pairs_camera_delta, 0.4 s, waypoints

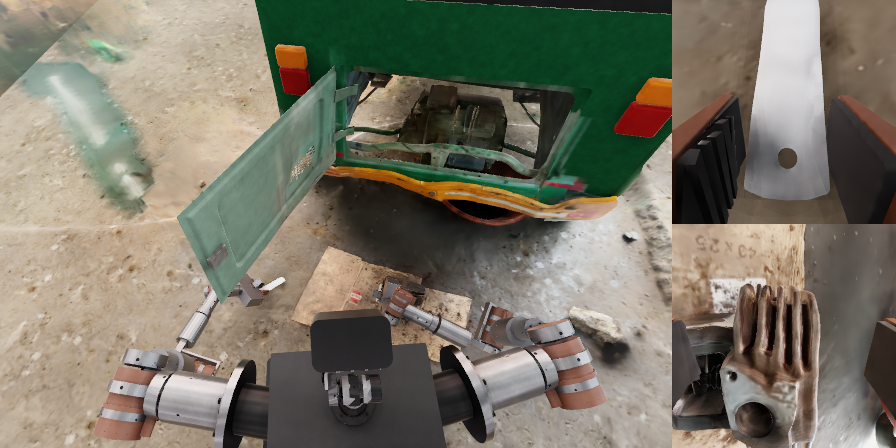R 192 260 1354, 9 -8 99, 24 -96 -10, 72. L -317 283 1556, 50 12 86, 62 64 -46, 33. Camera 1477, -2 -56 -83

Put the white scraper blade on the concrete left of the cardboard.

R: position x=+0 y=+1 z=-1 rotation rx=+0.0 ry=-0.3 rz=+0.1 | L: position x=+0 y=+1 z=+2 rotation rx=+0.1 ry=+0.4 rz=+0.0 grip=-33
